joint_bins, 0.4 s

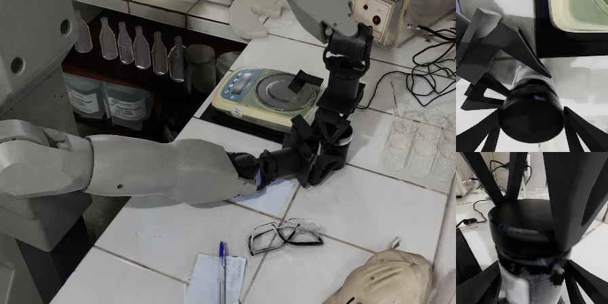R joints -18 5 52 49 -12 20 3, 564 300 36, 65 76 -8, 76 -65 0, 63. L joints 48 54 -72 -87 -52 -54 57, 564 305 96, 0 0 -100, 4 100 0, 64. Torso joints -97. Base. Head 0 59. Camera 728 -557 859, -31 65 -70, 90 43 0

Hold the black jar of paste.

128 127 128 129 129 127 131 62 127 128 128 129 126 127 127 229 128 128 128 128 128 128
